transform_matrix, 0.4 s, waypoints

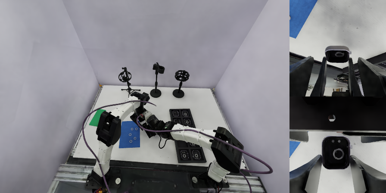R 278 28 80, 52 41 -75, 63 -78 1, 43. L 309 56 90, -13 -9 -99, 62 -78 -1, 70. Camera -77 43 832, 66 2 -75, 0 -100 -3
right matrix: 0.573 0.632 0.522 0.278 0.479 -0.775 0.412 0.028 0.665 0.014 -0.747 0.080; gripper: 0.043
left matrix: 0.772 0.622 -0.129 0.309 0.616 -0.783 -0.090 0.056 -0.157 -0.010 -0.988 0.090; gripper: 0.070

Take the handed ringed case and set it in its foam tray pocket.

right matrix: 0.728 0.158 0.668 0.218 0.150 -0.986 0.070 -0.127 0.669 0.049 -0.741 0.095; gripper: 0.000
left matrix: 0.778 0.616 -0.126 0.331 0.609 -0.788 -0.093 0.140 -0.157 -0.004 -0.988 0.106
